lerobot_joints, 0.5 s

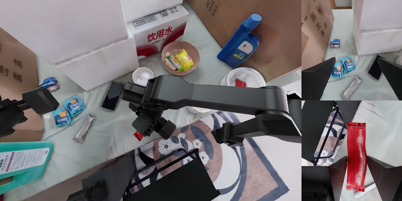R joints 52 103 83 -63 -18 -63, 175 6 121, -17 28 -94, 89 45 -3, 38. L joints -1 70 73 -43 0 1, 354 305 287, 77 -2 -64, -2 -100 0, 86. Camera 117 20 594, 30 -12 -95, -37 -93 0
{"right_j1.pos": 52.4, "right_j2.pos": 102.7, "right_j3.pos": 83.2, "right_j4.pos": -63.3, "right_j5.pos": -18.0, "right_j6.pos": -62.8, "right_grip.pos": 45, "left_j1.pos": -0.6, "left_j2.pos": 70.0, "left_j3.pos": 73.3, "left_j4.pos": -43.4, "left_j5.pos": 0.4, "left_j6.pos": 0.5, "left_grip.pos": 100}

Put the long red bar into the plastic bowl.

{"right_j1.pos": 43.6, "right_j2.pos": 102.2, "right_j3.pos": 83.1, "right_j4.pos": -64.6, "right_j5.pos": -16.7, "right_j6.pos": -57.7, "right_grip.pos": 43, "left_j1.pos": -0.6, "left_j2.pos": 70.0, "left_j3.pos": 73.3, "left_j4.pos": -43.4, "left_j5.pos": 0.4, "left_j6.pos": 0.5, "left_grip.pos": 100}
